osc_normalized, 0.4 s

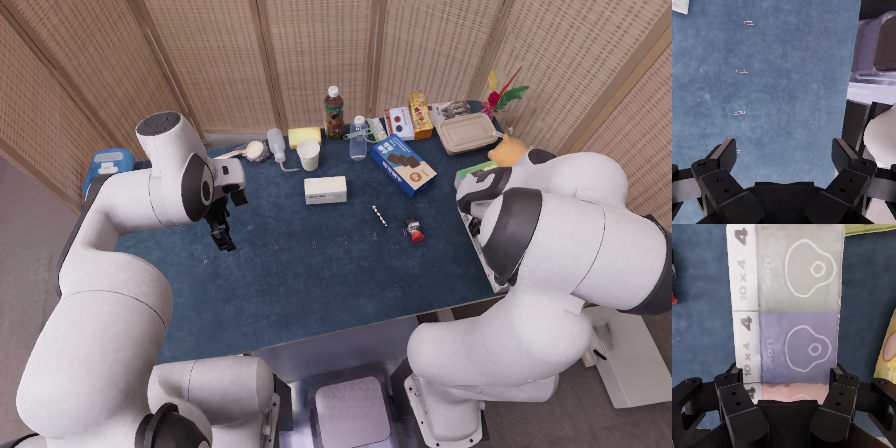R 361 -443 100, 0 4 -100, 12 -99 -4, 62. L 337 219 302, -9 -7 -99, -98 -19 10, 85. Camera -83 4 1101, 46 -3 -89, -10 -99 -2

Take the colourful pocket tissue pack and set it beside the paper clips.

[0.089, 0.325, 0.113, 0.168, -0.002, -0.082, 0.47, 0.060, -0.179, -0.060, -0.095, 0.116, 0.241, -1.00]
